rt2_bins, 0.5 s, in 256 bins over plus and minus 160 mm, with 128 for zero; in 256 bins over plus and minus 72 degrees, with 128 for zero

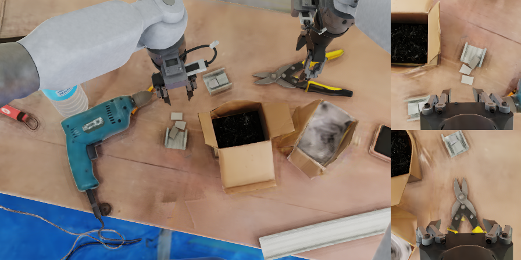R 567 -319 81, 1 12 -99, 100 -10 0, 82. L 509 -35 62, -10 -7 -99, -16 99 -5, 42. Camera 117 -39 992, 32 -3 -95, -8 -100 0

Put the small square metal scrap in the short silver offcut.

0 128 128 128 128 128 128 22 123 135 112 132 126 113 134
